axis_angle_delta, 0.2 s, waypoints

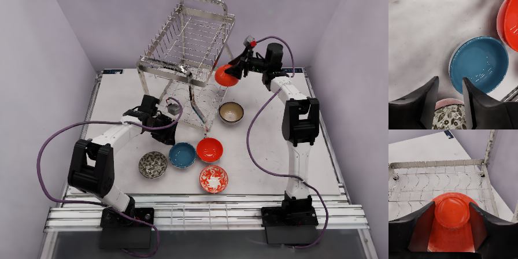R 587 -107 218, 37 92 -8, 93 -38 -4, 48. L 299 150 89, 25 -50 -83, -61 -75 27, 36. Camera -177 25 969, 51 2 -86, 0 -100 -3

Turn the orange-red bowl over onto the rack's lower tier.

right position: 0.3 -0.2 0.1; rotation: -0.21 -0.68 -0.70 1.5; gripper: 3.3
left position: -0.2 -0.1 -0.1; rotation: -0.26 0.76 -0.60 0.9; gripper: 3.6
